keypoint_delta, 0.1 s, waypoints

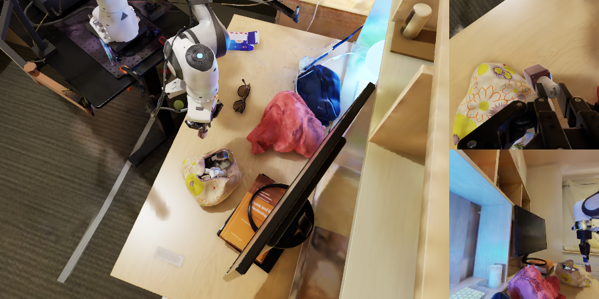R -73 973 584, -2 100 4, 78 -1 62, 19. Camera 1138, -1 89 45, 100 1 0

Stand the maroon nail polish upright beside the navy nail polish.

R470538550536502531505491534
